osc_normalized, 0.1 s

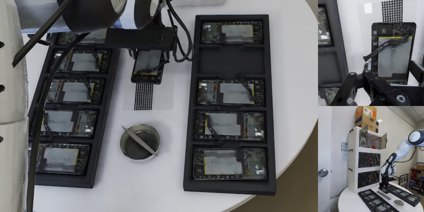R 654 -40 57, 1 1 -100, 8 100 1, 71. Camera 0 -207 864, 53 14 -83, 8 -99 -12

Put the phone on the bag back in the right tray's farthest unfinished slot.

[0.006, -0.058, -0.004, -0.001, 0.003, -0.122, -0.09]
